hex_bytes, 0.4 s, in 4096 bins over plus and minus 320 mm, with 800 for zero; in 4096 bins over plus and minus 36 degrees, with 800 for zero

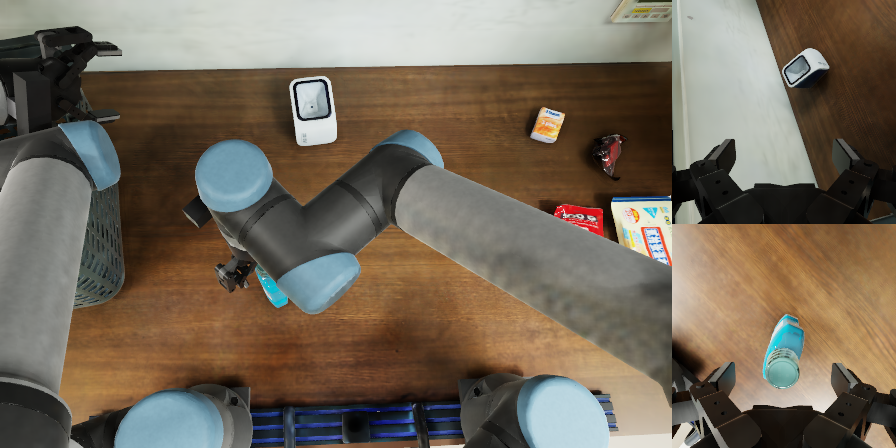R -96 716 226, -1 100 0, 66 1 75, 85. L -301 557 435, 56 60 57, -25 78 -57, 85. Camera 894, 2 93 37, 100 -2 0

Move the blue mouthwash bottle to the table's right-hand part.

7FB7FC8677EE7FF800003800800800800800800000
